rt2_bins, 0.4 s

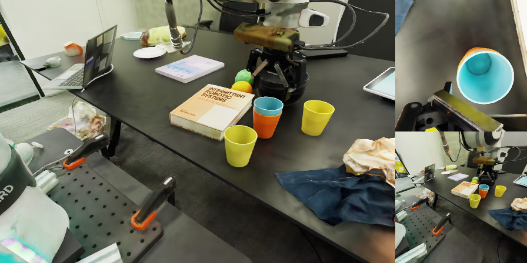R 588 -92 130, 0 0 -100, 15 99 0, 91. Camera 40 -310 412, 61 53 -58, 65 -76 -2

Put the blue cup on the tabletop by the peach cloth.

0 128 128 113 128 128 128 0
